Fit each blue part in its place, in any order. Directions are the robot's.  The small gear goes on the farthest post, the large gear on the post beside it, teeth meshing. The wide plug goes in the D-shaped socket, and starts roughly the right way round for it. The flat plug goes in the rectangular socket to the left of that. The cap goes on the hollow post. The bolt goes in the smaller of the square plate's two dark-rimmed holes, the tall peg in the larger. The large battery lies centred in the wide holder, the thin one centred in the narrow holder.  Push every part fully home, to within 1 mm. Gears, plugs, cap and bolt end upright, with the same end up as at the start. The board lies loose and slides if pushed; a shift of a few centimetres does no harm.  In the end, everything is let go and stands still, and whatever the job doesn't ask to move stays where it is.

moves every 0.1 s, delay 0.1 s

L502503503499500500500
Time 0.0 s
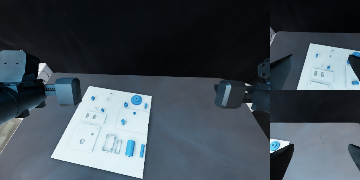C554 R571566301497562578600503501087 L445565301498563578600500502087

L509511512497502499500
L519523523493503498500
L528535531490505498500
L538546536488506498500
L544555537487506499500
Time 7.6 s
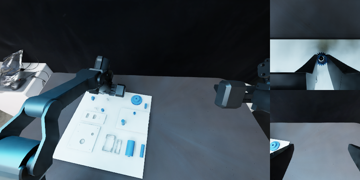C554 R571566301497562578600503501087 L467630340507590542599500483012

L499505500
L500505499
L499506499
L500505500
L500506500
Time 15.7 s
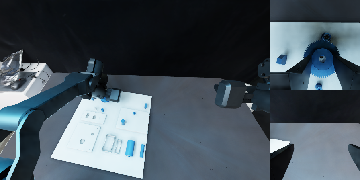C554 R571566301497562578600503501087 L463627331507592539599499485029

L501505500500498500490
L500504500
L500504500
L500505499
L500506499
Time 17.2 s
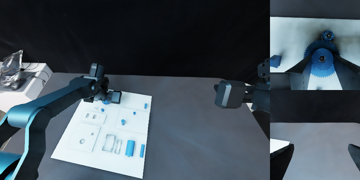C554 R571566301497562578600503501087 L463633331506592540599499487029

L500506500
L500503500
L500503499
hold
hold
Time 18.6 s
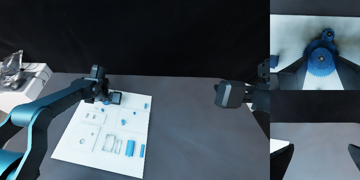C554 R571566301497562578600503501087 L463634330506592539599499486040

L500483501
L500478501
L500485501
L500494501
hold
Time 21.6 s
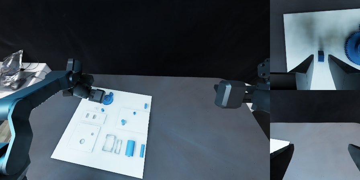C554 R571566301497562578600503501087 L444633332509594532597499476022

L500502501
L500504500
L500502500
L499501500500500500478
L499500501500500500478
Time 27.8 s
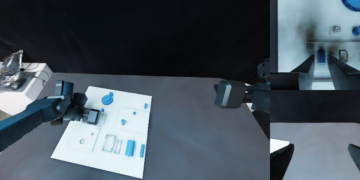C554 R571566301497562578600503501087 L442634306508594533598498482019

L500490500
L500483501500500500511
L500480500500500500511
L500487500500500500505
L500496500
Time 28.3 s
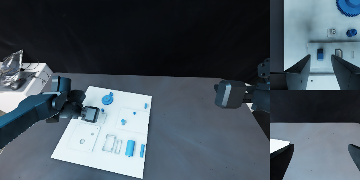C554 R571566301497562578600503501087 L442627306508594533598498482030

hold
hold
L510501506498500500500
L534502518494500501500
L555504526491499502500
L550503521492499502500
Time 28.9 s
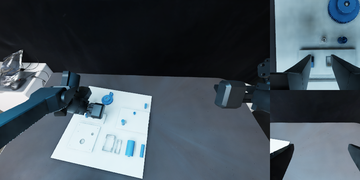C554 R571566301497562578600503501087 L454628312506596526598499482030

L524502509496500501500
L504501502
hold
hold
hold
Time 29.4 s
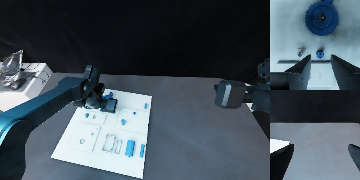C554 R571566301497562578600503501087 L460629314505597522598499483030

hold
L500503500
L499505500
L500506500
L500506500
L501505500
L500505500
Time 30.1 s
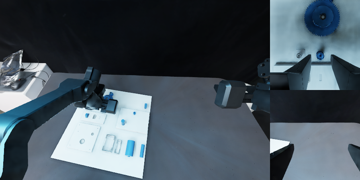C554 R571566301497562578600503501087 L460631315505597523598499483030

L501505500
L500506499
L500505500
L500505500
L500504500
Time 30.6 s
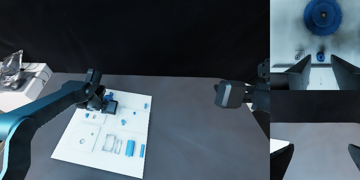C554 R571566301497562578600503501087 L460634315505597523598499483030

L501504499
L500504500
L500504499
L500502500500500500470
L499500500500500500470
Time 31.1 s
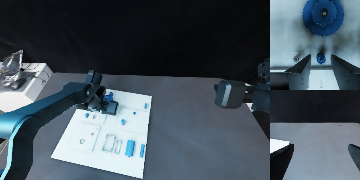C554 R571566301497562578600503501087 L460635315505597522598499483016

L499501500500500500484
L500500501501500500491
L500500500500500500491
L500500499500500500491
hold
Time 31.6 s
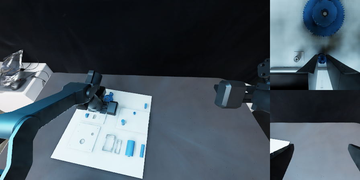C554 R571566301497562578600503501087 L460635315505597523598499483010

hold
hold
hold
L500494500
L500489499
L500483500
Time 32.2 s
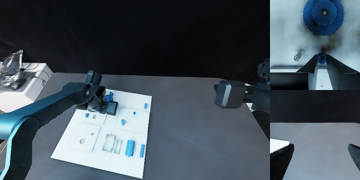C554 R571566301497562578600503501087 L460633314505597523598499483010

L500479501
L500486501
L500496501
hold
hold
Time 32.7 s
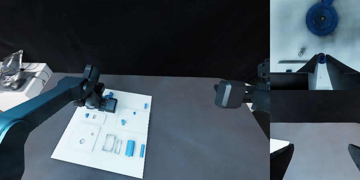C554 R571566301497562578600503501087 L460628315505597523598499483010

hold
L490500503
L472500506
L466501507
L481500503
L497499501
hold
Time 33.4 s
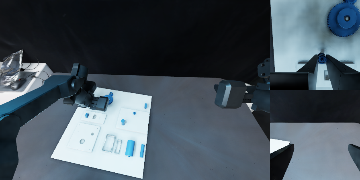C554 R571566301497562578600503501087 L450629316505597523598499482010

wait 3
L500502500
L500505500
L501504500500499500491
L501504500
L500504500
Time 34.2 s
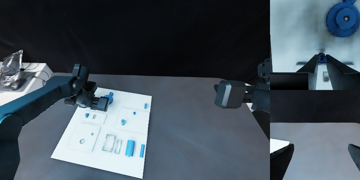C554 R571566301497562578600503501087 L450630317505597523599499483010

L499506499
L500503499
L500503500
L500504500
L500505500
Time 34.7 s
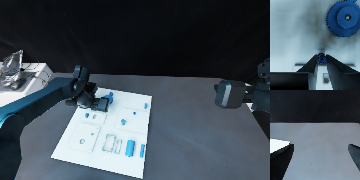C554 R571566301497562578600503501087 L450632317505597523599499483010

L500506499
L500504499
L500502499
L499502500
L500502500
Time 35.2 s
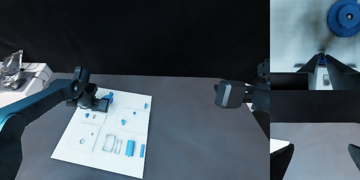C554 R571566301497562578600503501087 L450632317505597523599499483010

hold
L500502499
hold
L500502499
hold
L500501500500500500514
L500500500500500500514
L500500499499500500513
L500499499
L500494501
L500490501
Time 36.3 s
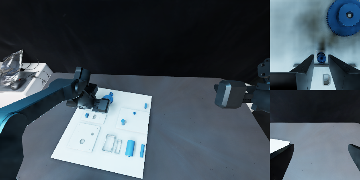C554 R571566301497562578600503501087 L450632316505597522599499483022

L500484501501500500507
L500480500501500500507
L499486500
L500494501
hold
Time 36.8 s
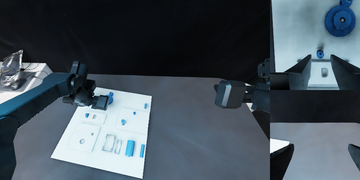C554 R571566301497562578600503501087 L450626316505597523599499483030

hold
L506499503
L524498511499500499500
L548498518499499499500
L571497521499498500500
L587499518
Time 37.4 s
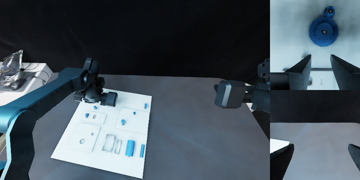C554 R571566301497562578600503501087 L467626322505597522599498485030

L597500510500498500500
L597502500
L588503491501498500500
L571503487501498500500
L543503489
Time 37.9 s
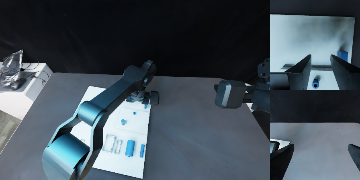C554 R571566301497562578600503501087 L512628321504597522599499487030

L517501495
L502500500
L499500501
hold
hold
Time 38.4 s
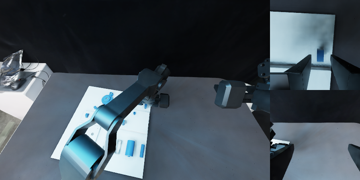C554 R571566301497562578600503501087 L516628321503597523599499488030

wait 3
L500501501
L500504500
L499506500
L499506500500501500500
L500504500
L500505499
L500504499
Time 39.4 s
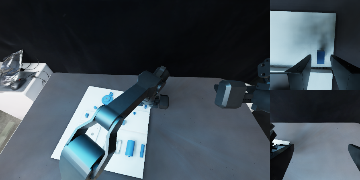C554 R571566301497562578600503501087 L516631320504597523599499487030

L499505500500501500500
L500505500
L500504500
L500504499
L500505499
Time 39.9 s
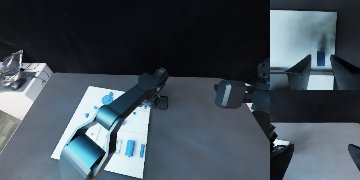C554 R571566301497562578600503501087 L516633320504597523599499486030

L500504499
L499502500500500500470
L498501500500500500471
L499501499499500500486
L499500500499500500492
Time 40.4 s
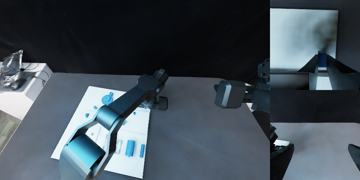C554 R571566301497562578600503501087 L516634320504597523599499486009

L500500500500500500492
L500500500500500500492
hold
hold
hold
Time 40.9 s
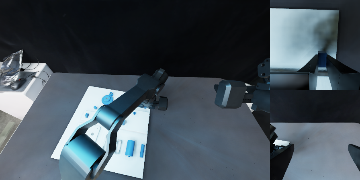C554 R571566301497562578600503501087 L515633320503597523599500486009

hold
L500495501
L500492500
L500487499
L500485499
L500489500
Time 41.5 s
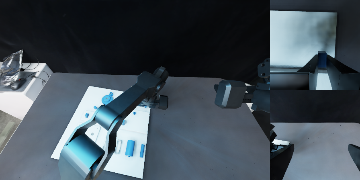C554 R571566301497562578600503501087 L515629320503597523599500486009

L499496500
hold
hold
hold
L494500501
L478500503498501500492
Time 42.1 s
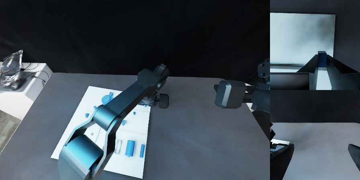C554 R571566301497562578600503501087 L515628320504597523599500486009

L455500505497501499492
L435499504496501498492
L423501498495501498492
L417501490495501497492
L417502482496501495492
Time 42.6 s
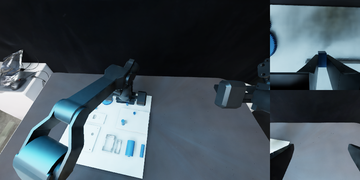C554 R571566301497562578600503501087 L483628320508599515599495485009

L423503474498501495492
L434504469499501495492
L448504470500501495492
L462504474500501496492
L478503483
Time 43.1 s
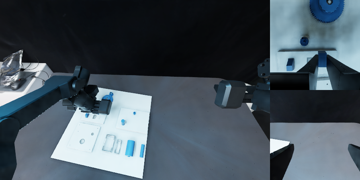C554 R571566301497562578600503501087 L452629307517598513598485484009

L492501493
hold
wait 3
L501502500
L501503500
L501505499
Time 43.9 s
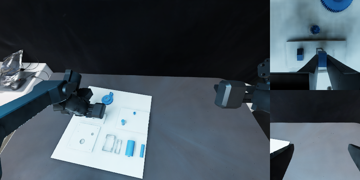C554 R571566301497562578600503501087 L451630305518598513597485484009

L500505500
L500505500
L500503500
L499503500501500500492
L498503501502500502492
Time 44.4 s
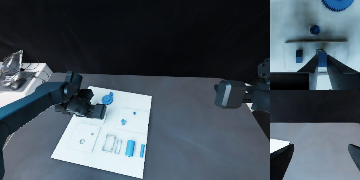C554 R571566301497562578600503501087 L451631305518598514597485484009

L499503501505500507492
L502502499507500511492
L502502498507500511492
L501503499504500506492
L499504499
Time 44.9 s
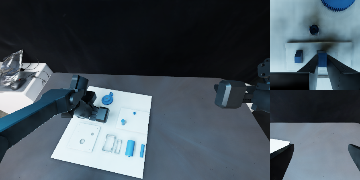C554 R571566301497562578600503501087 L451633305505597523598499482009

L500505499
L500505500
L500505499
L501503499
L500502499
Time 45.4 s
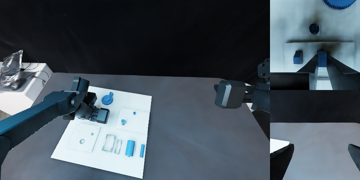C554 R571566301497562578600503501087 L451634305505597523598499482009

hold
L500502500
L500502500
L500501500500500500514
L500500500500500500514
L500500499499500500513
L500499500
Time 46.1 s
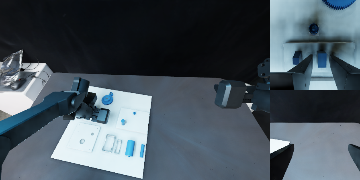C554 R571566301497562578600503501087 L451634305505597523598499482022

L500492501
L500487500
L499474500500500500512
L499463500500500500512
L499473500501499500505
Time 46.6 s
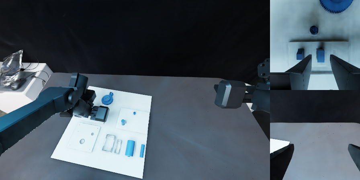C554 R571566301497562578600503501087 L451625305505597522598499483035

L501491500
hold
hold
hold
L508500499499500500500
L530500498496501500500
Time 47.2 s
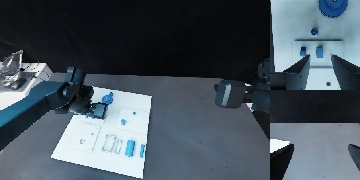C554 R571566301497562578600503501087 L452622305505597522599499483033

L556500494492501499500
L573499488490500500500
L574499481490500502500
L564499479492500503500
L541500483494500502500
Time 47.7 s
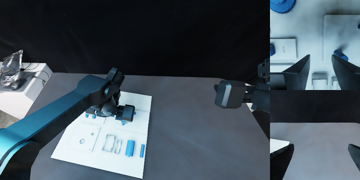C554 R571566301497562578600503501087 L484622298503600508598498482033

L516500493
L502500499
hold
hold
hold
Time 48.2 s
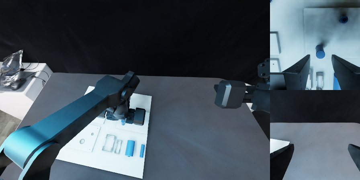C554 R571566301497562578600503501087 L488622296502600505599499483033

L500503500
L500505500
L500506500
L500506500
L500505501
L500505500
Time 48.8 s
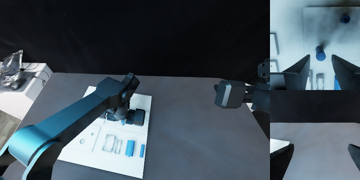C554 R571566301497562578600503501087 L488625296502600505598499483033

L500504500
L501504500
L500504501
L500505501
L500504500
